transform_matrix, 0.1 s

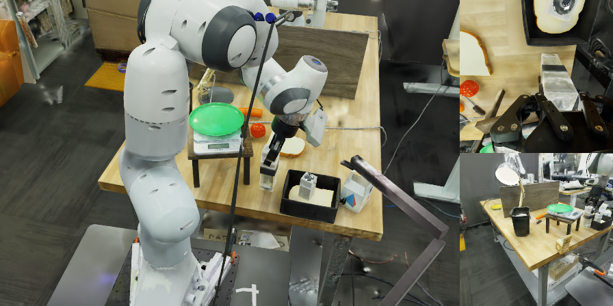R 411 -193 150, 3 26 -96, -99 13 1, 46. Camera -565 -254 1017, 74 14 -66, 19 -98 0
matrix: -0.125 -0.992 0.025 0.411 -0.957 0.128 0.261 -0.193 -0.262 0.009 -0.965 0.150; gripper: 0.046

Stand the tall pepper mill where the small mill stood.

matrix: -0.102 -0.994 0.027 0.420 -0.961 0.105 0.255 -0.183 -0.256 0.000 -0.967 0.139; gripper: 0.019
